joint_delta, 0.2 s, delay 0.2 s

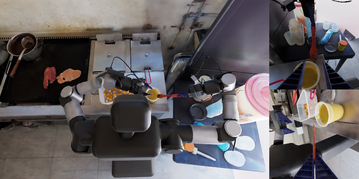R joints 7 -88 -19 -84 -148 103 -88, 239 -330 403, 0 87 -50, -10 -50 -86, 5. L joints -66 44 -44 -116 101 47 117, 269 -152 409, -16 -91 -38, -98 18 0, 42. Camera -39 -37 1279, 35 -1 -94, -3 -100 0

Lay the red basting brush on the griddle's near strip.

R543471476376460390545495 L500500500500500500500501
